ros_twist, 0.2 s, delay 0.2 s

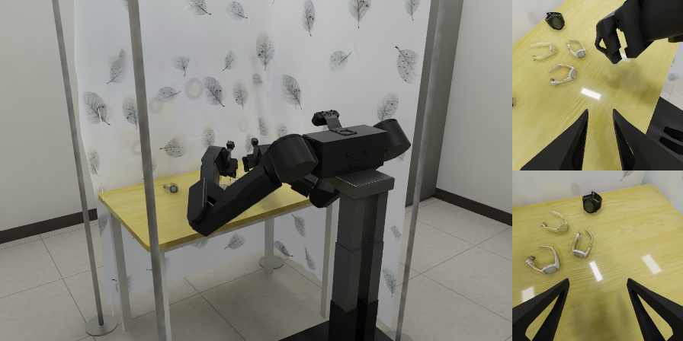R 701 -2 107, 71 -12 -70, -17 -99 -1, 84. L 616 161 136, 41 -53 -75, -80 -61 0, 36. Base. Camera -961 932 794, 82 -46 -34, -49 -87 0

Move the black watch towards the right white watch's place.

right_twist: {linear: {x: 0.000, y: 0.000, z: 0.000}, angular: {x: 0.00, y: 0.00, z: 0.00}}
right_gripper: {position: 0.084}
left_twist: {linear: {x: 0.000, y: 0.000, z: 0.000}, angular: {x: 0.00, y: 0.00, z: 0.00}}
left_gripper: {position: 0.036}
cmd_vel: {linear: {x: 0.046, y: 0.017}, angular: {z: -0.02}}
